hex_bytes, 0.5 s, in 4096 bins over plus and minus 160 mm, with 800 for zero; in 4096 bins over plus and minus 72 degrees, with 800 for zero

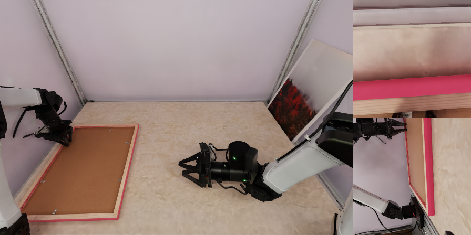R 23 476 303, -96 20 20, 20 98 -5, 50. L -495 554 490, 0 100 3, 1 -3 100, 18. Camera 579, 0 64 77, 100 0 0

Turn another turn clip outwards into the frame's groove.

80080080080080080073D7E97C35C77FB803801D0A
